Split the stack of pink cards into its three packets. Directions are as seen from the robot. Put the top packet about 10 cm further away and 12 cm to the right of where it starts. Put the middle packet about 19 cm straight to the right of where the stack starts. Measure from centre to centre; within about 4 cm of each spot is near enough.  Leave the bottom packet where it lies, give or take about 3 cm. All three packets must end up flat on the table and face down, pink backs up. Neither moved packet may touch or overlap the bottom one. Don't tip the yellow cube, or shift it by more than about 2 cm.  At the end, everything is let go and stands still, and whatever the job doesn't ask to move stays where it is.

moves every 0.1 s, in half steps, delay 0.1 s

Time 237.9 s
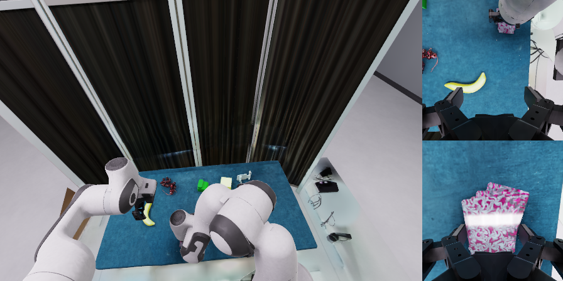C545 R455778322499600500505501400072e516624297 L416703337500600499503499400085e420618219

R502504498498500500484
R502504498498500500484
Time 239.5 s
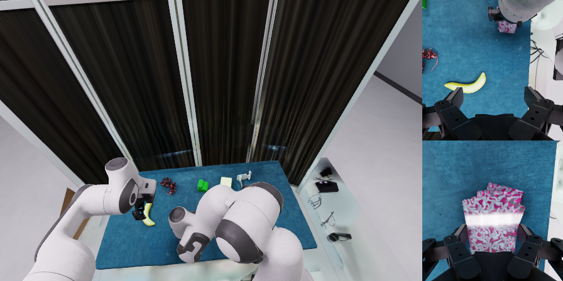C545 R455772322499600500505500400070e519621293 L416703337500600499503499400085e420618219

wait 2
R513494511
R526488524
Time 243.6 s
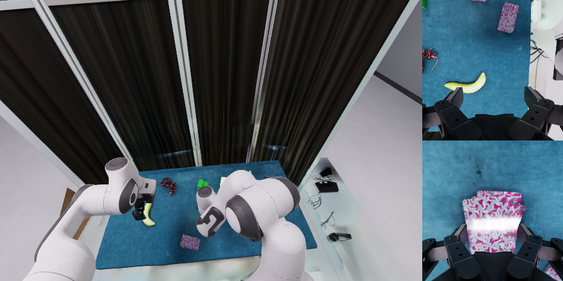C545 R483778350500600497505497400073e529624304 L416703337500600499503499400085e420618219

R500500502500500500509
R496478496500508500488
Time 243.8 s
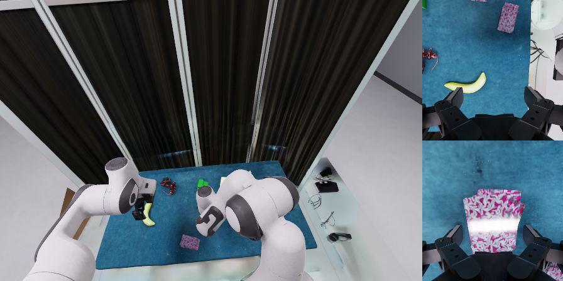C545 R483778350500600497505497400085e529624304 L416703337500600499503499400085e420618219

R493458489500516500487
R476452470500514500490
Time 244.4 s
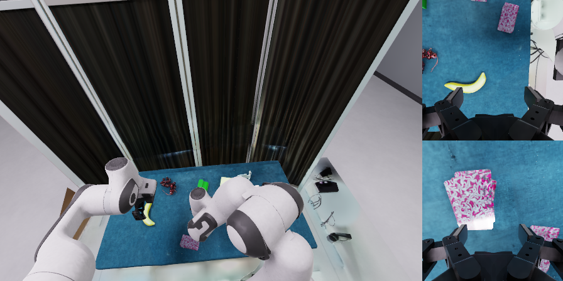C545 R474768341499600497492497400072e528618293 L416703337500600499503499400085e420618219

R454494448500512500500
R455498452500510500500
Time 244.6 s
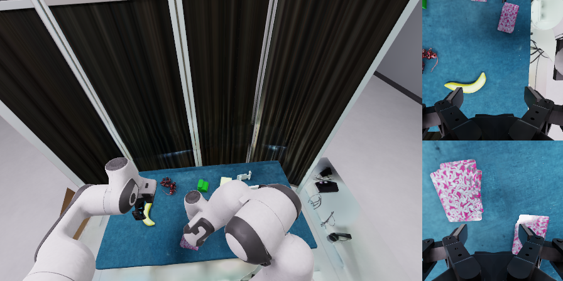C545 R469767336499600497487497401072e526618291 L416703337500600499503499400085e420618219

R463500461500510500500
R467504465500508500500
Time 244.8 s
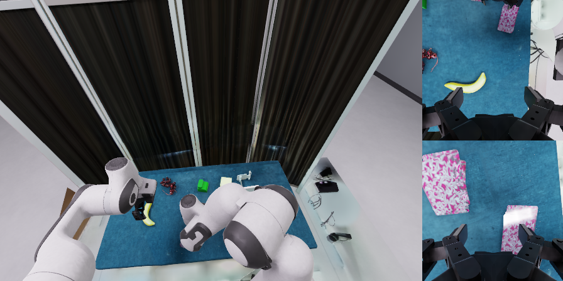C545 R465767331499600497484497401072e525617289 L416703337500600499503499400085e420618219

R474504474500506500500
R481502483500506500500
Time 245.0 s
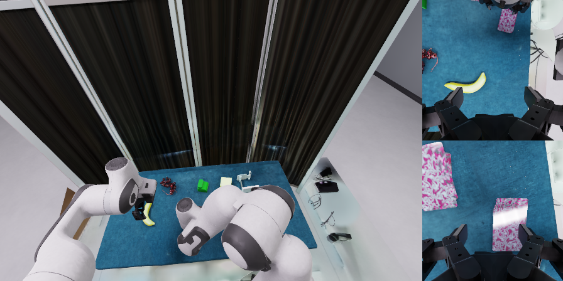C545 R462767328499600497481497402072e524618289 L416703337500600499503499400085e420618219

R483502485
R487502487
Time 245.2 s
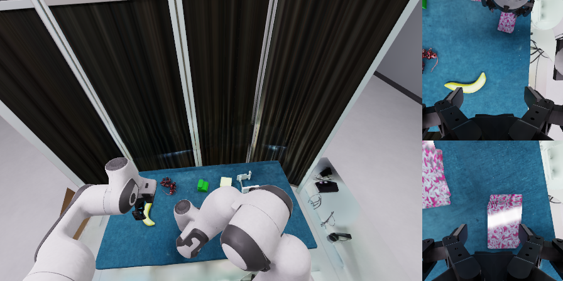C545 R460768326499600497479497402072e523618289 L416703337500600499503499400085e420618219

R489504487
R489502491
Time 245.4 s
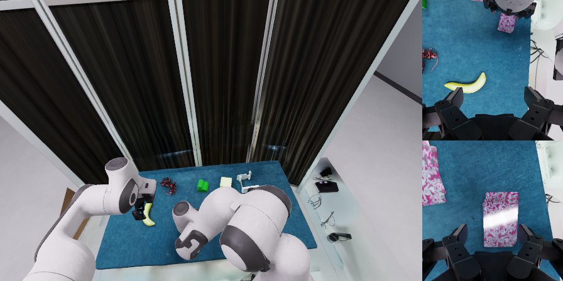C545 R459768325499600497479497402072e522618289 L416703337500600499503499400085e420618219

R489502491
R489502491
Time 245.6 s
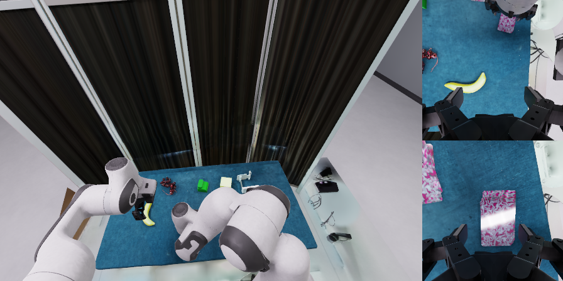C545 R457768324499600497479497402072e522618289 L416703337500600499503499400085e420618219

R491504491
R494502498
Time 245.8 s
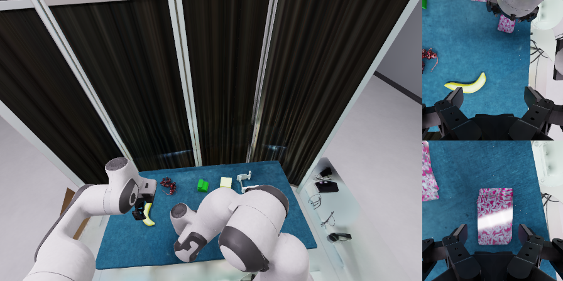C545 R456768323499600497479497402072e521618289 L416703337500600499503499400085e420618219

hold
hold
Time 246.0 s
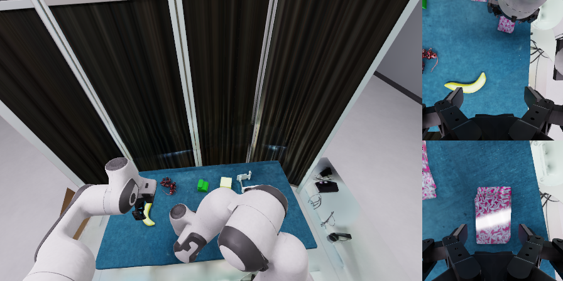C545 R456768322499600497479497402072e521619289 L416703337500600499503499400085e420618219

hold
hold
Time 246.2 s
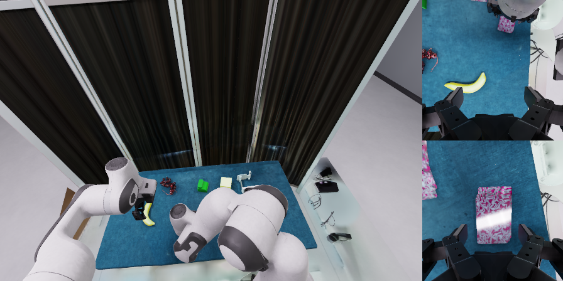C545 R456768322499600497479497402072e521619289 L416703337500600499503499400085e420618219

R500516500
R498532500
R496540502
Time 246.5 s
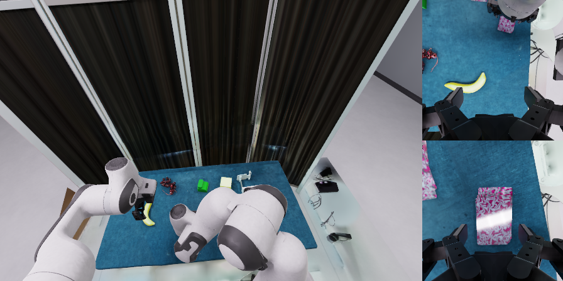C545 R456770322499600497479497402072e520619291 L416703337500600499503499400085e420618219

R496534504
R498520504
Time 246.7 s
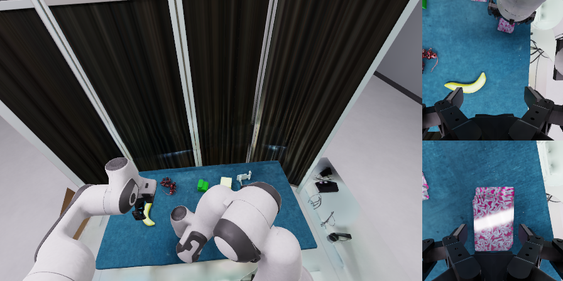C545 R456775322499600497479497402072e518622294 L416703337500600499503499400085e420618219

R498514500
R498508500
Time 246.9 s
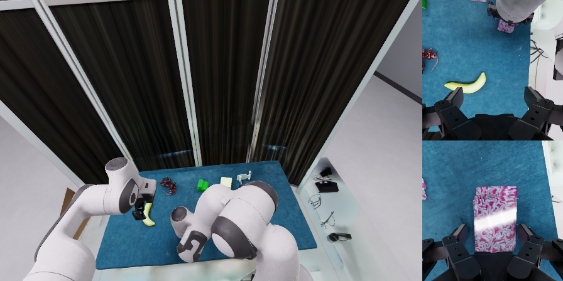C545 R456776322499600497479497402072e517623296 L416703337500600499503499400085e420618219

R500504502
R500502500500498500465
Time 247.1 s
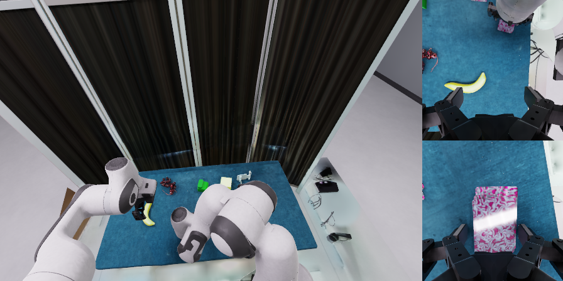C545 R456777322499600497479497402072e516623296 L416703337500600499503499400085e420618219

R500500500500498500465
R500500500500500500468
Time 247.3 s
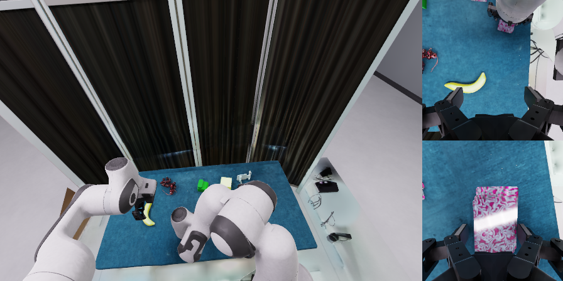C545 R456777323499600497479497402065e516623296 L416703337500600499503499400085e420618219

R498502494500500500477
R499506492498500500485
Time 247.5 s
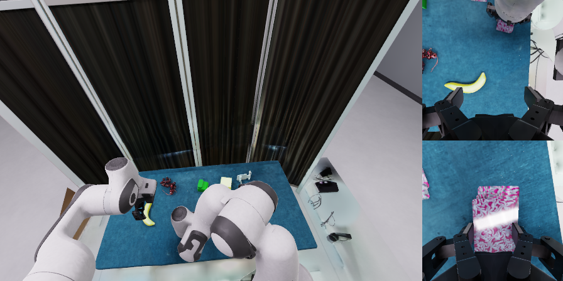C545 R456776324499600498479498402053e516623296 L416703337500600499503499400085e420618219

R501508492498500500485
R500506494498500500485
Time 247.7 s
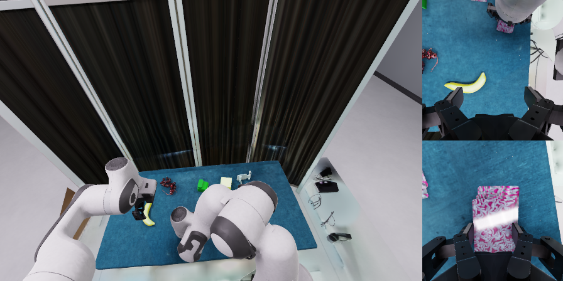C545 R455776323499600498480498402053e516623296 L416703337500600499503499400085e420618219

R500506494
R500500494
R500492494
R502476494
R502460498
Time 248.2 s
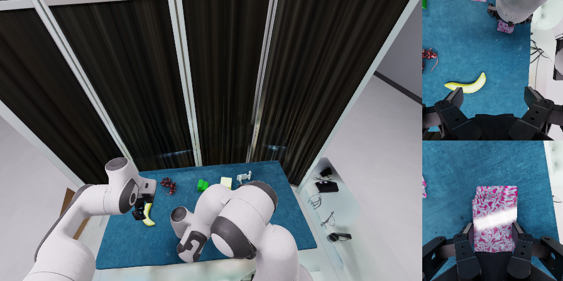C545 R455776323499600497480497402053e517622295 L416703337500600499503499400085e420618219

R504470498
R502492496
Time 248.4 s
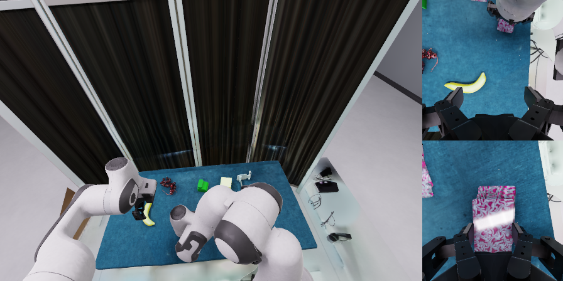C545 R455772323499600498480497402053e519621292 L416703337500600499503499400085e420618219

R500506496
hold
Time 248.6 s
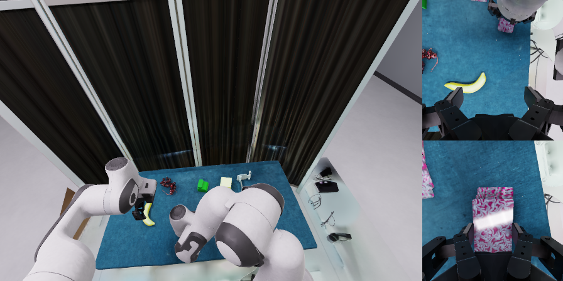C545 R456771322499600497480497402053e519620291 L416703337500600499503499400085e420618219

hold
hold
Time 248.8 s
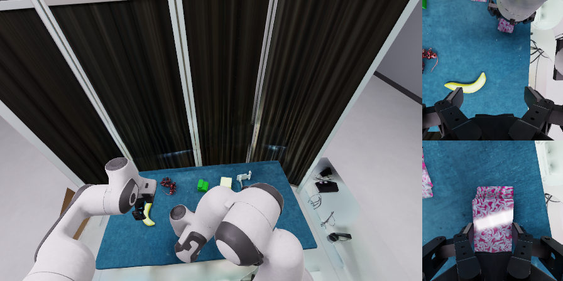C545 R455772322499600497480497402053e519620292 L416703337500600499503499400085e420618219

hold
R524492502
R546488503
R568488503
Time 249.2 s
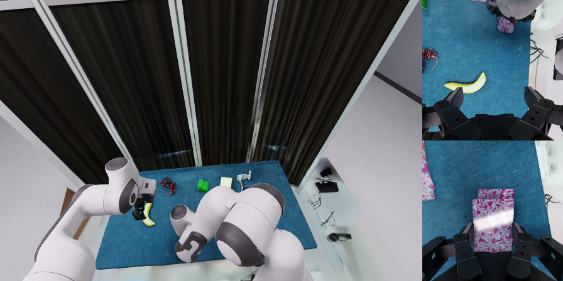C545 R458771323499600497480497402053e521619291 L416703337500600499503499400085e420618219

R568492501
R568494501
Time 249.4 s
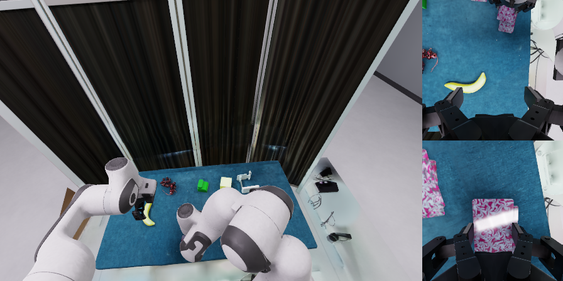C545 R466770323499600497480497402053e524617287 L416703337500600499503499400085e420618219

R542494503
R542496501
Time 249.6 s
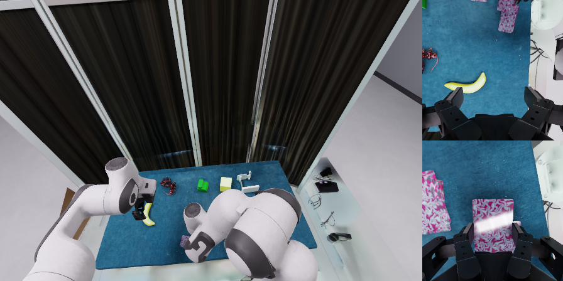C545 R472769324499600497480497402053e526616285 L416703337500600499503499400085e420618219

R552500500
R576502504
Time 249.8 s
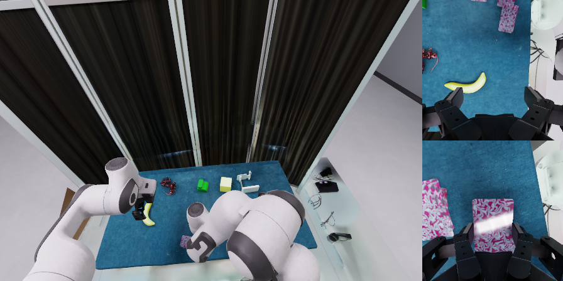C545 R476769324499600497480497402053e527615283 L416703337500600499503499400085e420618219

R546500503
R536502501
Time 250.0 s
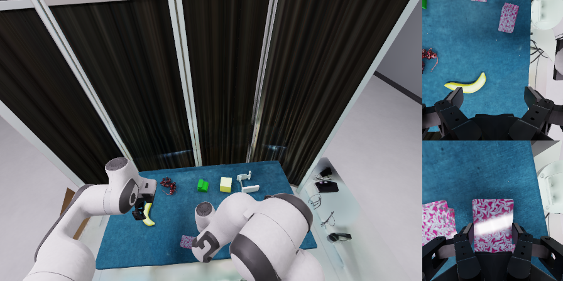C545 R484769325499600497480497402053e529614281 L416703337500600499503499400085e420618219

R548506502
R572508505
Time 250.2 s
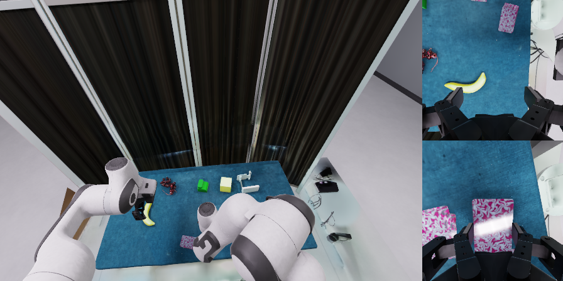C545 R487769324499600497480497402053e530613280 L416703337500600499503499400085e420618219

R548506504
R530508502
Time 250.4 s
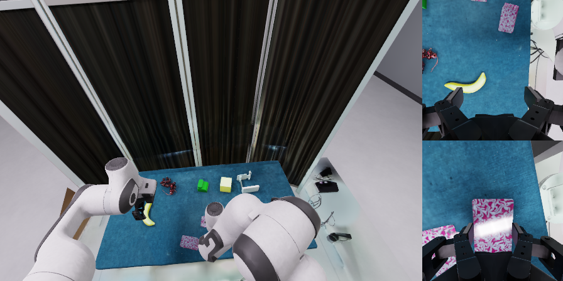C545 R495770325499600497480497402053e531613279 L416703337500600499503499400085e420618219

R528510502
R538512503
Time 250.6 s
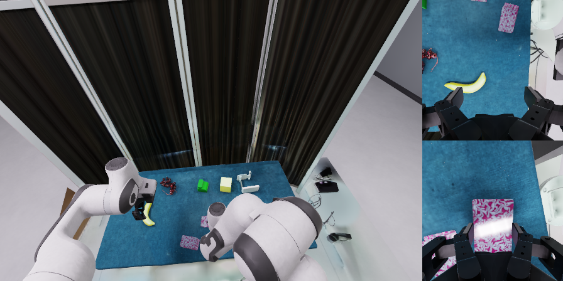C545 R497771325499600497480497402053e532613280 L416703337500600499503499400085e420618219

R530512504
R514508503
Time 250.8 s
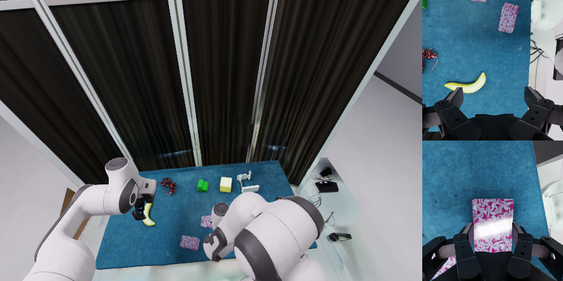C545 R502772325499600497480497402053e532613281 L416703337500600499503499400085e420618219

R510510503
R508512501
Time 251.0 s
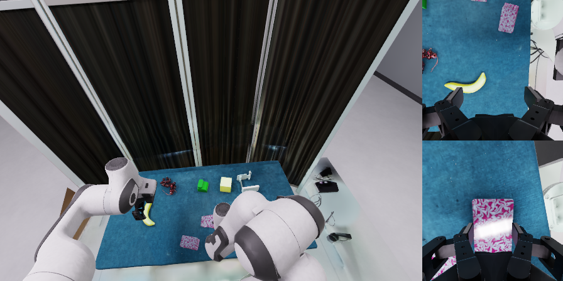C545 R503773326499600497480497402053e533614282 L416703337500600499503499400085e420618219

R510514501
R508512501
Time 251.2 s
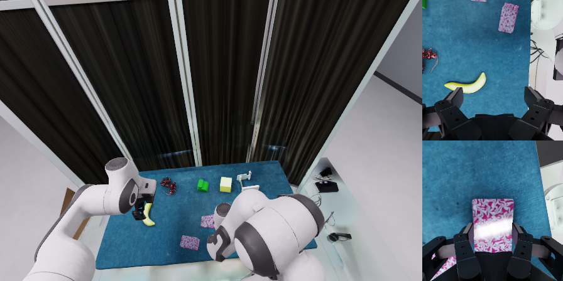C545 R504774326499600497480497402053e533614284 L416703337500600499503499400085e420618219

R506510500
R502510500
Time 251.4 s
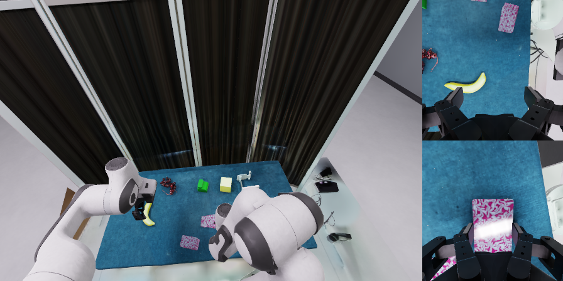C545 R505775326499600497480497402053e533615286 L416703337500600499503499400085e420618219

R500510500
R498506502
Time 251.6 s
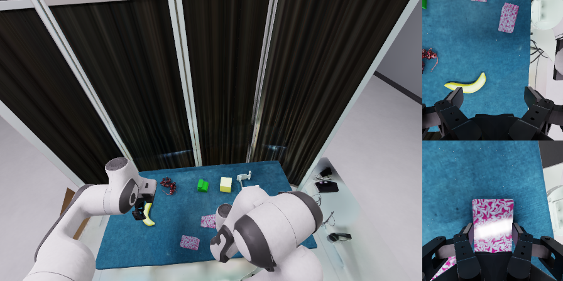C545 R505776326499600497480497402053e533615287 L416703337500600499503499400085e420618219

hold
hold
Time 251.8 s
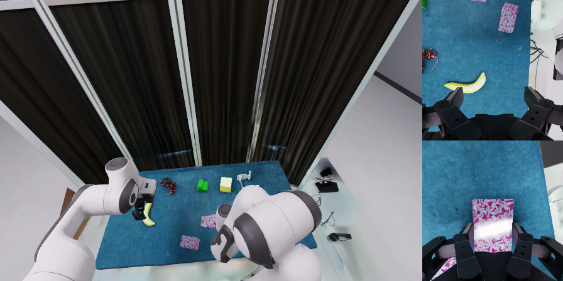C545 R505776326499600497480497402053e533615288 L416703337500600499503499400085e420618219

hold
hold
R498500500500500500533
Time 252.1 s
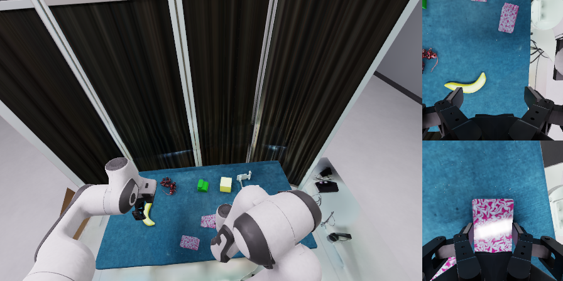C545 R505776326499600497480497402053e533615288 L416703337500600499503499400085e420618219

R500500500500500500533
R500500500500500500533
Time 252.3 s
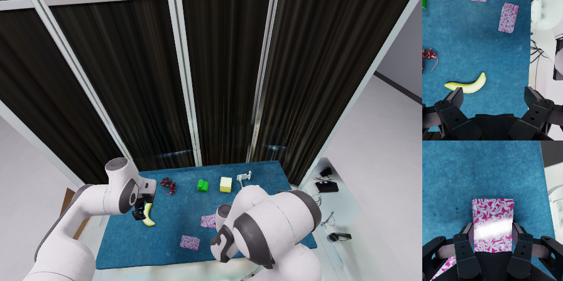C545 R505776326499600497480497402057e533615288 L416703337500600499503499400085e420618219

R500498500500500500524
R500486500500500500516
